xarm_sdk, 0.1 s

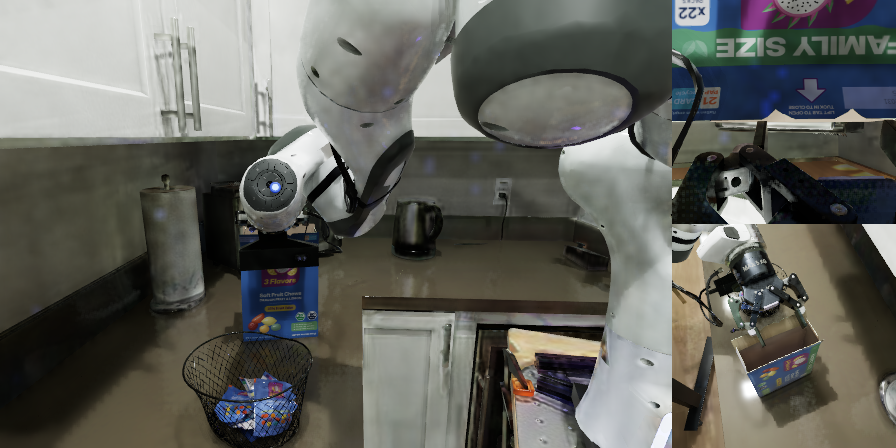R 627 -173 259, 48 -79 -38, 86 52 0, 82. Camera 204 519 447, 36 -90 -23, -93 -37 0
arm.set_servo_cartesian([626.7, -173.2, 258.7, -179.8, 67.4, 121.4])
arm.set_gripper_position(797)

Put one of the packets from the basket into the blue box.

arm.set_servo_cartesian([626.4, -172.9, 260.7, -180.1, 67.3, 121.1])
arm.set_gripper_position(790)
